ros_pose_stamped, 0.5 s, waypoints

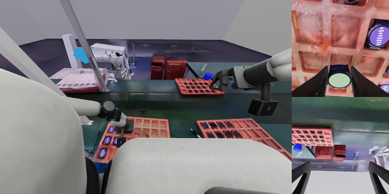R 321 -243 403, 57 0 -82, -4 100 -2, 89. L 274 177 70, 1 -1 -100, -1 100 -1, 36. Base. Camera 65 60 598, 70 0 -71, 0 -100 1
right_pose: {position: {x: 0.3213, y: -0.2431, z: 0.4029}, orientation: {x: -0.021, y: 0.954, z: -0.004, w: 0.298}}
right_gripper: {position: 0.0891}
left_pose: {position: {x: 0.2744, y: 0.1766, z: 0.0704}, orientation: {x: -0.005, y: 1.000, z: -0.007, w: 0.004}}
left_gripper: {position: 0.0357}
base: {forward: 0.0000, left: 0.0000, turn_left: 0.000}

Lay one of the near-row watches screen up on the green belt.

right_pose: {position: {x: 0.3213, y: -0.2431, z: 0.4029}, orientation: {x: -0.021, y: 0.954, z: -0.004, w: 0.299}}
right_gripper: {position: 0.0897}
left_pose: {position: {x: 0.3345, y: 0.1692, z: 0.0717}, orientation: {x: -0.082, y: 0.997, z: -0.005, w: 0.004}}
left_gripper: {position: 0.0312}
base: {forward: -0.0003, left: 0.0001, turn_left: 0.000}
